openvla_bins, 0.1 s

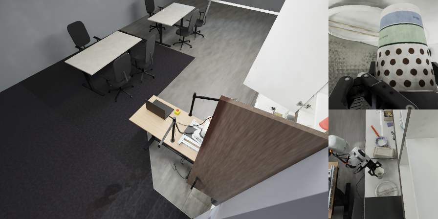R 1023 549 1793, 24 96 -13, 96 -22 15, 82. Camera 1880, 0 -62 -78

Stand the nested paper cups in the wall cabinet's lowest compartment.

128 122 121 128 128 128 235
